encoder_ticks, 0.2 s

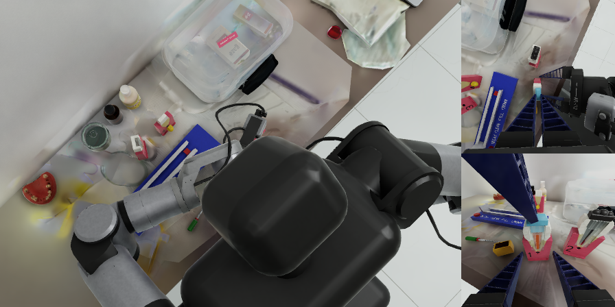R joints 26 -41 51 -104 113 32 37, 197 -135 32, 86 35 -37, 37 -93 -1, 63. L joints -72 15 -80 -111 47 80 44, 206 -128 117, 14 -31 -94, -92 -40 0, 11. Camera 55 67 1439, 14 -13 -98, -69 -72 0
2339,1584,2628,868,3333,2410,2469,63,1229,2224,1141,785,2583,2957,2546,11

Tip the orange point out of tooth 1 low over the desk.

2331,1593,2624,875,3326,2401,2463,64,1229,2224,1141,785,2583,2957,2546,0
